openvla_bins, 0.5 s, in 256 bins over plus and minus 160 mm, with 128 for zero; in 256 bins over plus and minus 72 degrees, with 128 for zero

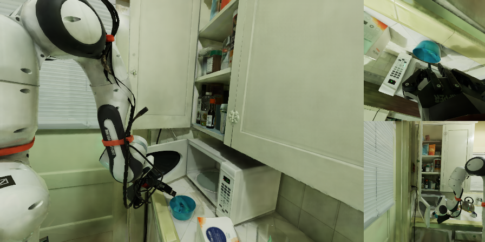R -47 328 673, 72 61 34, -55 19 81, 30. Camera 503, 7 -99 -13

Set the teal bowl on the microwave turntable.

127 129 131 128 126 126 86
